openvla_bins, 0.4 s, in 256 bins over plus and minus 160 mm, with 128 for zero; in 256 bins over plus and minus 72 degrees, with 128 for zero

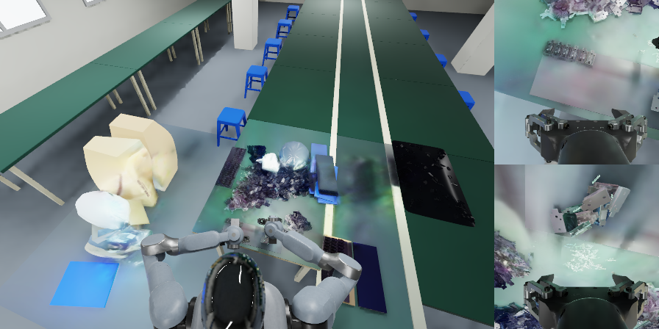R 140 351 1335, 2 9 100, -100 0 2, 103. L -58 458 1249, 2 41 91, 100 0 -2, 103. Camera 1284, -2 -64 -77

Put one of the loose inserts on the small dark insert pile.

128 126 125 128 128 128 155 127 126 126 127 132 129 255
